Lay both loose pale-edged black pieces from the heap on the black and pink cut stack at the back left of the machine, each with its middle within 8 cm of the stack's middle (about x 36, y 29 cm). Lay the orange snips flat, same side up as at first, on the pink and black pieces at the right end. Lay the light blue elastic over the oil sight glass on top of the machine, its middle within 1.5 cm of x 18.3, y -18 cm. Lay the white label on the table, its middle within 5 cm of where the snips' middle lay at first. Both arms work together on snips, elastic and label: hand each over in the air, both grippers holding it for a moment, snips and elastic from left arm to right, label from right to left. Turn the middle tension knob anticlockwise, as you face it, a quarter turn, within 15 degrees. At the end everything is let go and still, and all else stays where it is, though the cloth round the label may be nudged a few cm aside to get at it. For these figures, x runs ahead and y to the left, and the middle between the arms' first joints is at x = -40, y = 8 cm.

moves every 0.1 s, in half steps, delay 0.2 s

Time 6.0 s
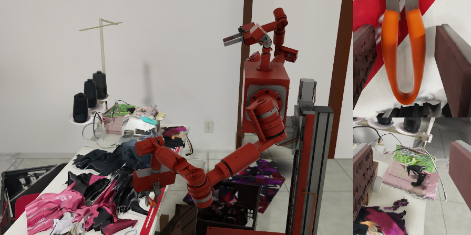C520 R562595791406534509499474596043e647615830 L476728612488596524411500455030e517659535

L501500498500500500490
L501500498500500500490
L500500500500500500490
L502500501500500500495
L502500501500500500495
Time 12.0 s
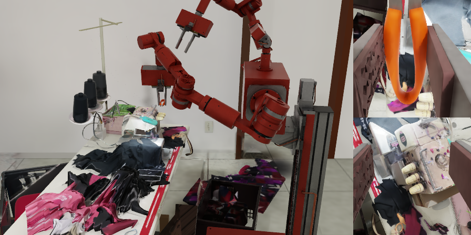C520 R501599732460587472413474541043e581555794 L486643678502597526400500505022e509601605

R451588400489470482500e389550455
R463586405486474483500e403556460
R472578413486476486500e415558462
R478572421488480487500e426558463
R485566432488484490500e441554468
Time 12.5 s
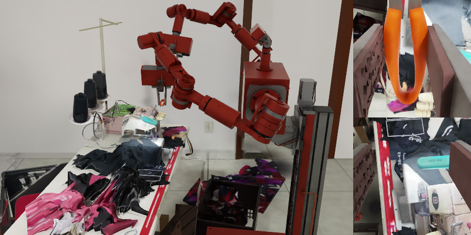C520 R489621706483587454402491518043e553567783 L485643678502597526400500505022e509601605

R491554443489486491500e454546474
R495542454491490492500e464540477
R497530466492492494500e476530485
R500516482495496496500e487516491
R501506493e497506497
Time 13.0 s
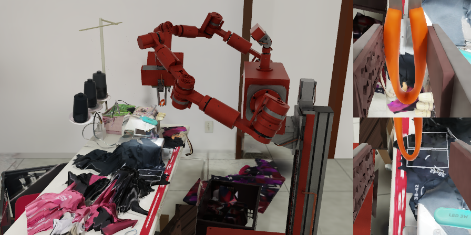C520 R486634691496583445400499507043e541578776 L485643678502597526400500505022e509601605

hold
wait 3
R500518487500498500500e494508495
R501550464500494500500e483522483
R504556459500492500500e481524479
R504528480e491512489
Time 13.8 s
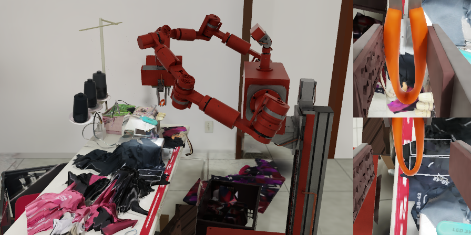C520 R486639687497583444400500505043e538581775 L486643678502597526400500505022e509601605

R501506496
hold
hold
hold
R500500500502500501493
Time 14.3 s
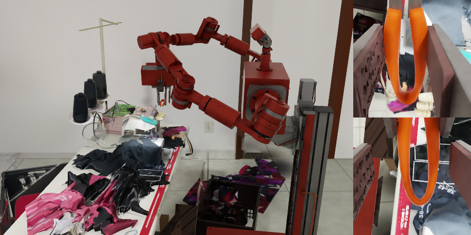C520 R487643684499583444400500502043e536583772 L485643678502597526400500505022e509601605

R500500500500500500493
R500500500500500500487
R500500500500500500487
R500500500500500500487
R502500501500500500487
R502500501500500500487
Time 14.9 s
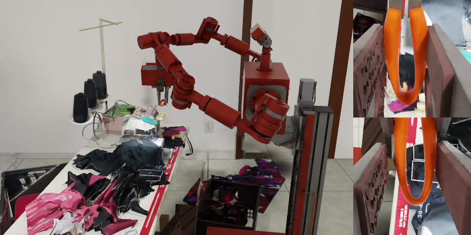C520 R486643684498583444400500503022e536583772 L486643678502597526400500505022e509601605

R500500500500500500488
R500500500500500500493
R500500500500500500493
R500500500500500500493
hold
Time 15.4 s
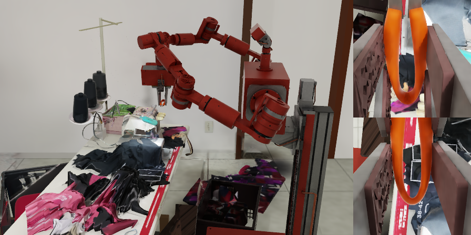C520 R486643684498583444400500503022e536583772 L486643678502597526400500505022e509601605

hold
hold
L498500499500500500516
L498500499501500498516
L500500500501500498506
hold
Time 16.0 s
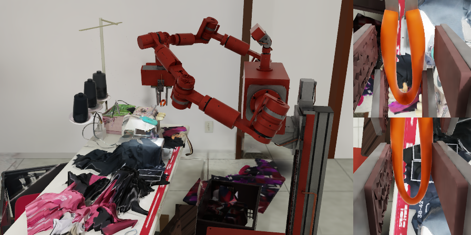C520 R486643684498583444400500503022e536583772 L485643677502597526400500505038e509600605

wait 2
L500470494506502500500
L499440489508502499500
L497444495520506496515
L495454503529508493515
L492464504528508492514
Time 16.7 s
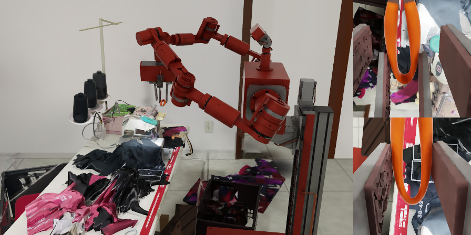C520 R486643684498583444400500503022e536583772 L485634676504594533400502508048e508599602

L493468502525508492509
L497484500514504496500
hold
hold
hold
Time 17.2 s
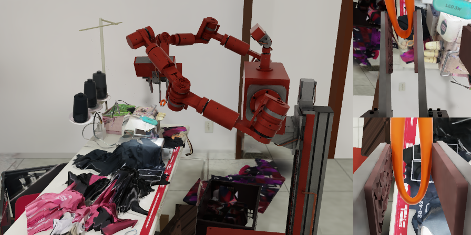C520 R486643684498583444400500503022e536583773 L483628676510587549401504512062e505601594

hold
R494502510502502501490e504498508
R478502544502508504490e508494528
R457504587503514505490e517490554
R445508629506520508490e526488572
R440512669507526511490e539486593
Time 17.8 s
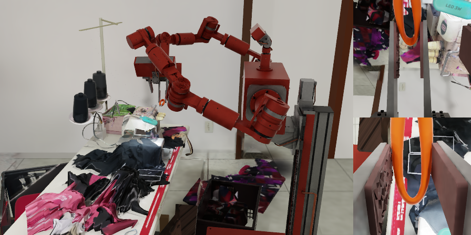C520 R482644693494584446400498508022e539582780 L483628676510587549401504512062e505601594

R444516702505530510490e554490606
R463524723505534507490e567494612
R484532738503538505490e582500617
R510542742503538503490e594510614
R538556737500538500490e604518607
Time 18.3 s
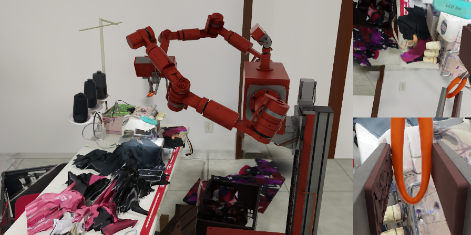C520 R470650748473585455407489536022e555581805 L483628676510587549401504512062e505601594

R562568718497536500490e611526597
R582576693495534496490e613536586
R593580656492532494490e608540568
R597582624490528494490e602542556
R593578592490522497490e591542541
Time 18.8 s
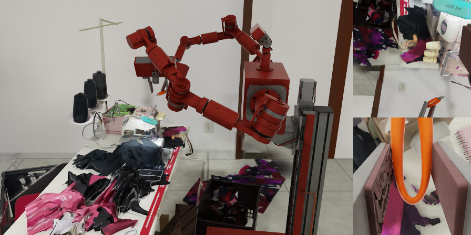C520 R488669803462585464423493564022e581588829 L483628676510587549401504512062e505601594

R579564562490518497490e575536529
R559548539493514496490e553528518
R534528521496508499490e532516509
R512510508e510506503
hold
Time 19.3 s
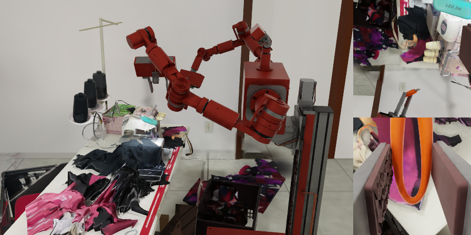C520 R507685819460584464433500575022e599596837 L483628676510587549401504512062e505601594

hold
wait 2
R496508499e494502500
R484528491e480506502
R473554485499504502490e465516501
R470578480499506502490e456526502
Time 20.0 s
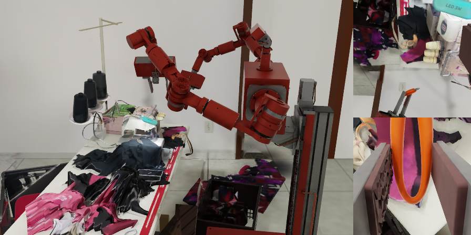C520 R505687818459584464434500575022e598598838 L483628676510587549401504512062e505601594

R471598475500508500490e448536503
R478610476498510499490e446544502
R488610480498510499490e452550501
R499604483500510497490e462550499
R506582487501508496490e472540499
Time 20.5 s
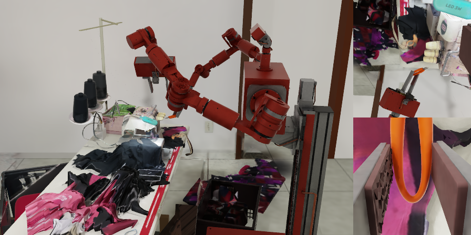C520 R498712813455583467440499580022e587606838 L483628676510587549401504512062e505601594

R509554492501506496490e484526500
R504520498e496510499
hold
hold
hold
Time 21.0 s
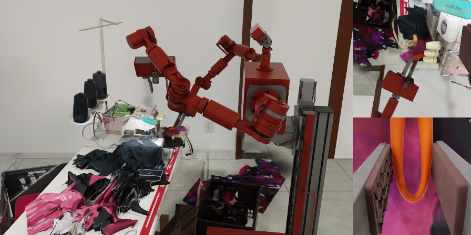C520 R499724811455584469443500582022e582612838 L483628676510587549401504512062e505601594

hold
R500500500500500500514
R500500500500500500513
R500500500500500500505
hold
hold
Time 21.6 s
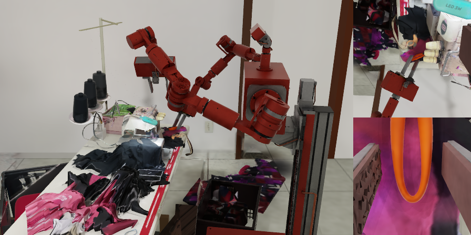C520 R499724811455584469443500582034e581610837 L483628676510587549401504512062e505601594

hold
R502480494501506496500
R506462487503512490500
R507466480506516484471
R505474475507520480471
R506476471508522478487e442432451
R506476471511522478500e443436444
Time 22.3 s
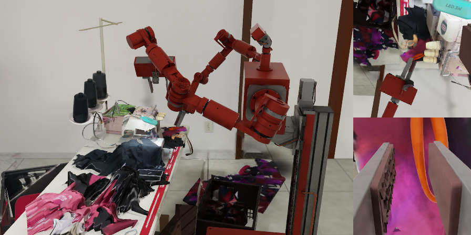C520 R501718807463590477455504589005e574599831 L483628676510587549401504512062e505601594

R509478477511520478500
R508478472508522478500
R511478472508524478500
R509478471508522478500
R511478472507522477500e466478447
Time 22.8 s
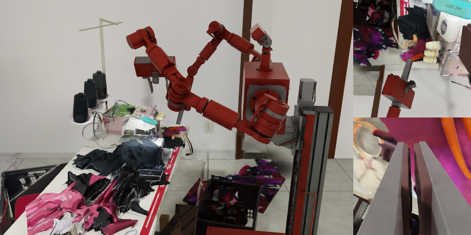C520 R503712799479597491479505598002e559584815 L483628676510587549401504512062e505601594

R511478472507524477500e472488455
R509480477507522480500
R508482475507518482500
R503490487503508490500
Re502506510
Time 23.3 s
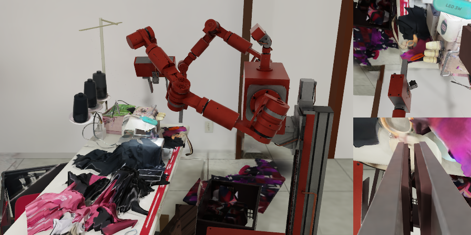C520 R506707792499600499501501600002e551579802 L483628676510587549401504512062e505601594

Re505506515
hold
hold
hold
hold
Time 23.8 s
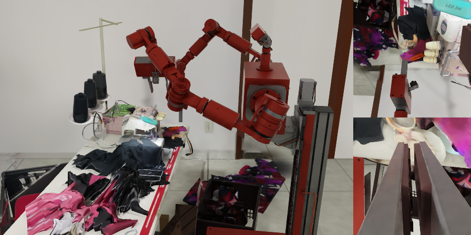C520 R506706791500600499501501600002e549582802 L483628676510587549401504512062e505601594

hold
R495526512e489520507
R488584539e471566525
R491628563e463602537
R503608555e474586530
R506546524e491538513
R505510504
hold
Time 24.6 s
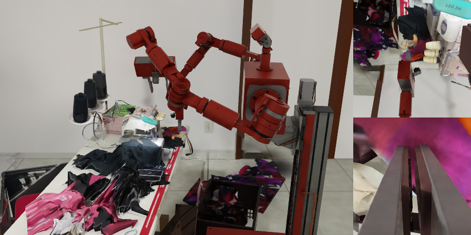C520 R505727803500600500501500600002e544595807 L483628676510587549401504512062e504601594

hold
hold
R500500500500502500536 L500498500514504496500
R500500500500502500536 L500498503531508492500
R500500500500500500520 L497500500535508490500
L498502499532510490500
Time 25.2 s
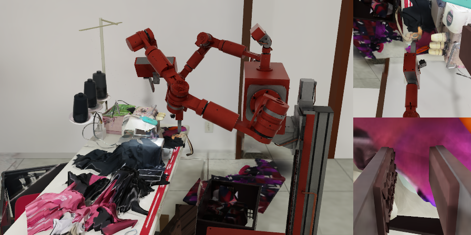C520 R505727802500600499502501600036e544596807 L484628677514581557402505517062e503606590

Re507506511 L500500500532510490500
Re507508514 L500500500532510490500
L500500500532510490500
L502500501532508490500
L502500501533508492500
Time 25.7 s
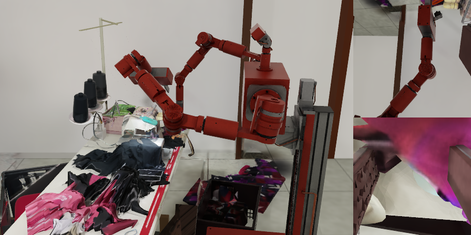C520 R504727802500600499502501600038e545596808 L484627678527558577404506528062e499625580

L500500500535510490500
L500502500533510489500
L502500501532510490500
L500498500532510490500
L502500501532510490500
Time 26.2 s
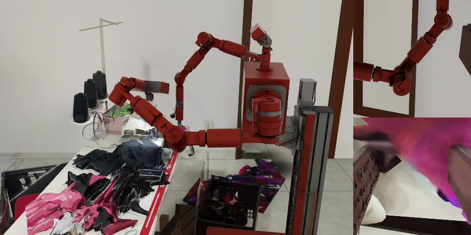C520 R505727802500600500502500600038e545596809 L484627677538529588408503538062e500641577

L502502501518506494500
hold
hold
hold
R500500503
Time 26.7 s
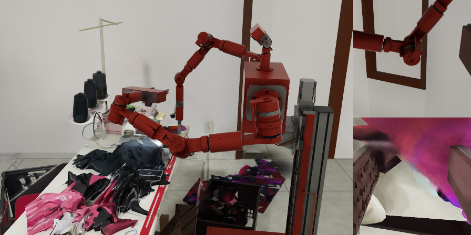C520 R505727802500600500502500600038e545596809 L484627677542514590410501543062e502648579

R500500506
R500500506
R502500504
R502500504
R500500506
R500500506
R500500506
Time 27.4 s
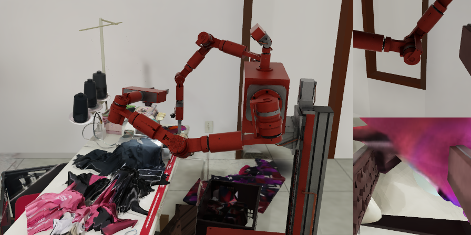C520 R505727803500600499502501600038e546597810 L484627677542514590410501543062e502648579

R500500506
R500500506
R500500506
R500500506
R500502503
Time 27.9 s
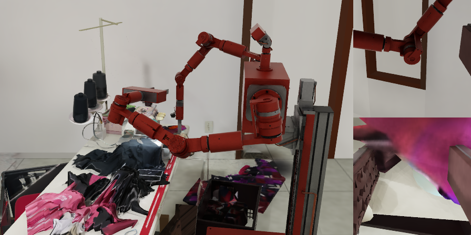C520 R505727805499600499502501600038e546597810 L484627677542514590410501543062e502648579

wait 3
R500498500
R500496500
hold
R500500500500500500480
R500502500500500500480
R500502500500500500493
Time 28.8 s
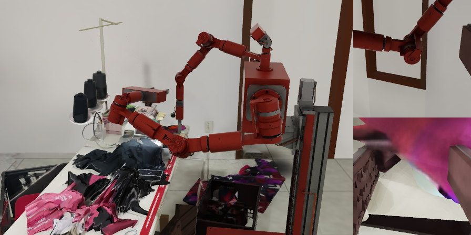C520 R505727805500600500502500600025e546597810 L484627677542514590410501543062e502648579

hold
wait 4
R500496500
R500492500
R500496503500500500518
R500500506500500500518
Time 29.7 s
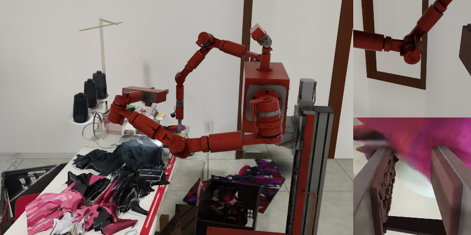C520 R505727805500600500502500600019e546597811 L484627677542514590410501543062e502648579

R500500506500500500505
hold
hold
hold
hold
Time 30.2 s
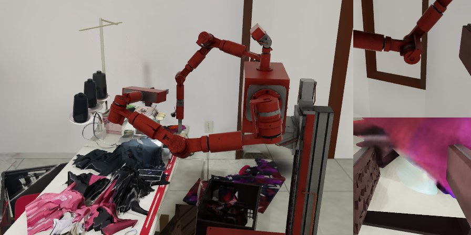C520 R506727806500600499502501600037e547597811 L484627677542514590410501543062e502648579

hold
hold
R497500503
R496500505
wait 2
R500502500
R500504500
hold
R500502500
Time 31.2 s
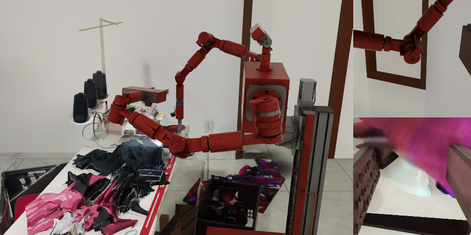C520 R505727807500600500502500600037e547597811 L484627677542514590410501543062e502648579

R500500500
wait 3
R500502500500500500481
R500504500500500500481
R500502500500500500493
hold
hold
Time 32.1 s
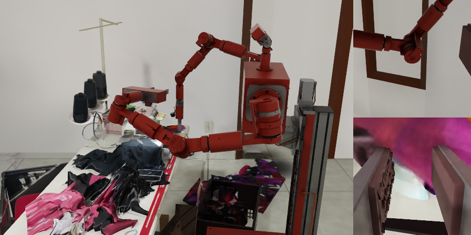C520 R505727807500600500502500600019e547597811 L484627677542514590410501543062e502648579

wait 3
R500500500500500500525
R500500500500500500525
R500500500500500500510
hold
hold
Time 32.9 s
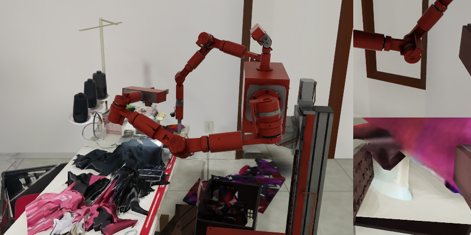C520 R505727807500600500502500600044e547597811 L484627677542514590410501543062e502648579

hold
R500496500
R500494500
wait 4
R500500497500500500492
R501500493500498500492
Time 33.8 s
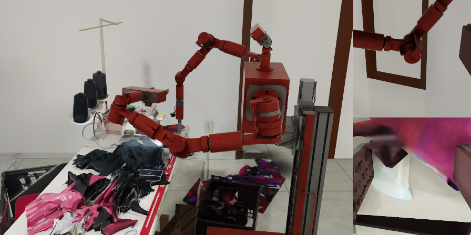C520 R505727807500600500502500600044e547597811 L484627677542514590410501543062e502648579

R501500493
R501500493
R502500494
R501500493500498500500
R501500493
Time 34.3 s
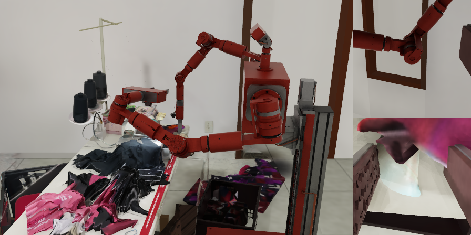C520 R505727805500600499502501600037e546597811 L484627677542514590410501543062e502648579

R501500493
R500500494500498500500
R501500496
R502500494
R501500493502498501500
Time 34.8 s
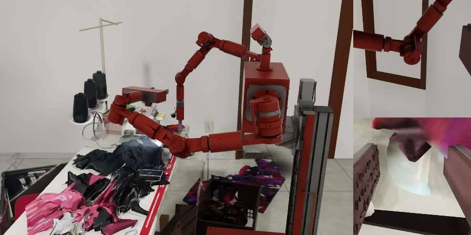C520 R506727804500600499500501600037e546596810 L484627677542514590410501543062e502648579

hold
hold
hold
hold
hold
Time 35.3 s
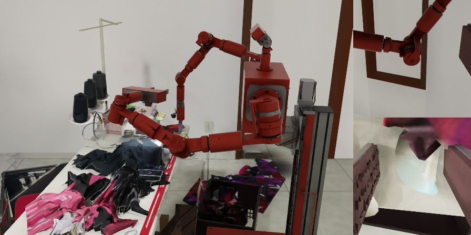C520 R506727803499600500499500600037e546596809 L484627677542514590410501543062e502648579

R500502500
R500504500
hold
R500504500
R500504500
R500504500
hold
R500504500
R502504501
R500500500
hold
R502498501
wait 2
R500500500500500500481
R500502500500500500481
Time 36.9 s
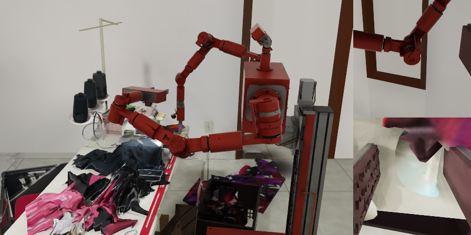C520 R506728803500600500499500600036e545596809 L484627677542514590410501543062e502648579

R500502500500500500493
R500502500500500500495
R498500499500500500495
R500500500500500500495
R500500500500500500505
hold
R500482497500500500507
R501460496
R495442475490502502500
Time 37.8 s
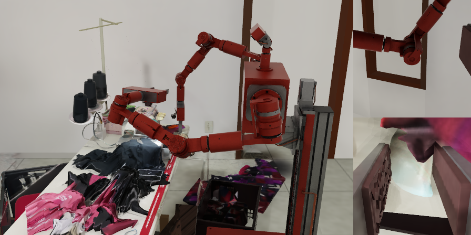C520 R506727803500600500499500600023e547595810 L484627677542514590410501543062e502648579

R490434453480504504500
R488432434474506506500
R487432423471508507500
R488434419469508508500
R485434419469508508500e543508542
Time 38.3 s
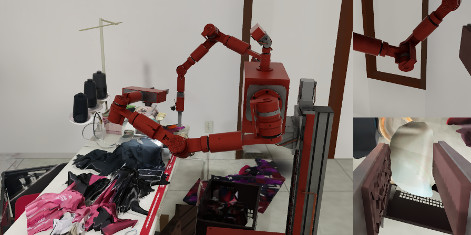C520 R504710789495598482503518598023e555589814 L484627677542514590410501543062e502648579

R486434420469508505500e540518542
R486434420468506507500
R488434419468508507500
R488434419469508508500
R486434420469508508500e524528528
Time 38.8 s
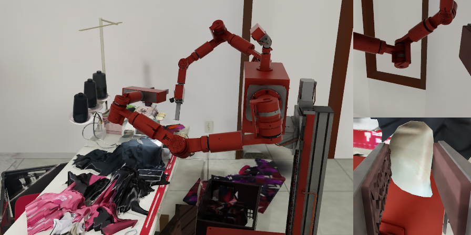C520 R500692767487588454507547588023e564591823 L484627677542514590410501543062e502648579

R486434420469508505500e519538530
R485434422468508507500
R488436422469506508500
R486434420471506507500
R488434419469508505500
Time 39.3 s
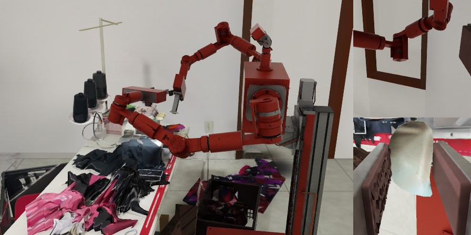C520 R496674745477570432509571570023e568598828 L484627677542514590410501543062e502648579

R489434420468508507500e498550514
R488434422468508507500e492556512
R488434419468506507500
R489438420469506505500
R488436422471508507500
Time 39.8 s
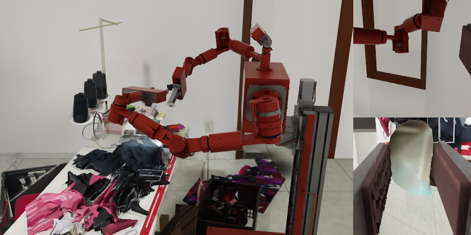C520 R493655722468545417508589545023e566607830 L484627677542514590410501543062e502648579

R486434420471508507500
R488436419469506505500e460568482
R488436419468506507500e455578475
R490440426472506508500
R493442428472506505500
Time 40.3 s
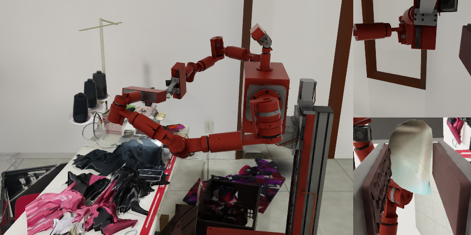C520 R489637701459517410503598518023e558620826 L484627677542514590410501543062e502648579

R494456445478504505500
R495470459485504503500
R498484477493502502500
R501496493
hold
